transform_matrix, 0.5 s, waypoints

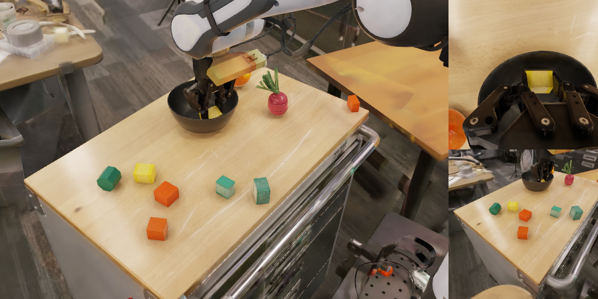R 626 -101 43, -3 0 -100, 17 99 0, 41. Camera 56 544 686, 48 -58 -66, -77 -64 0
matrix: -0.985 0.170 -0.031 0.626 0.170 0.985 0.005 -0.101 0.032 -0.001 -1.000 0.043; gripper: 0.041

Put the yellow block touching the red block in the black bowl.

matrix: -0.986 0.164 -0.008 0.628 0.164 0.986 0.002 -0.103 0.008 0.000 -1.000 0.035; gripper: 0.053
